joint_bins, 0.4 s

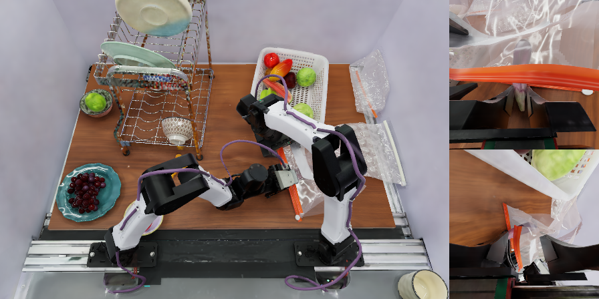R joints 34 112 87 -69 34 21, 314 -198 100, 26 -49 -83, 17 -82 54, 74. L joints -65 127 60 47 1 16, 239 -193 22, 39 -86 -33, -92 -32 -24, 26. Camera -171 13 954, 49 -1 -87, 0 -100 1

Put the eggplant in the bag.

127 125 126 129 129 125 220 128 128 128 128 128 128 0
